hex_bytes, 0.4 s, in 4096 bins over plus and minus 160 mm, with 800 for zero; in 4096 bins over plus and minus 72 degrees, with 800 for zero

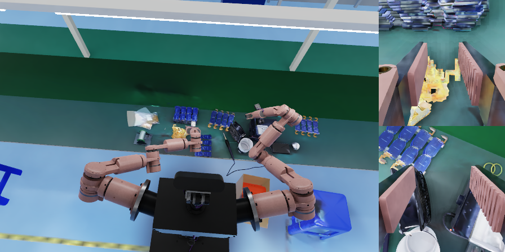R 388 1125 708, -16 87 47, 94 -1 34, 48. L 27 1342 731, -6 81 58, 99 13 -7, 27. Camera 1362, 1 87 49, 100 -1 0

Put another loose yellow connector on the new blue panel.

8008008008008008006738AA7EE6DE7FD7FF801AFA
